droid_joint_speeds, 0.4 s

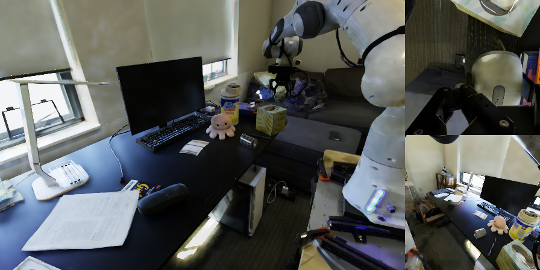R joints -39 50 -25 -74 22 119 23, 410 -620 165, -1 1 -100, 100 2 -1, 63. Camera 144 607 510, 50 -75 -44, -84 -54 -5

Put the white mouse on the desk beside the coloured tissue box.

[-0.05, 0.25, 0.08, 0.07, 0.06, 0.18, -0.02, 0.74]
